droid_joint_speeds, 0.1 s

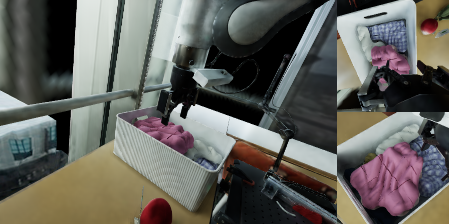R joints 4 15 7 -118 -12 131 31, 572 85 218, 0 -11 -99, 21 97 -11, 83. Camera 400 523 405, 39 -86 -33, -84 -48 25

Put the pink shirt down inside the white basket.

[-0.11, 0.09, -0.02, 0.13, 0.05, -0.05, -0.21, 0.06]
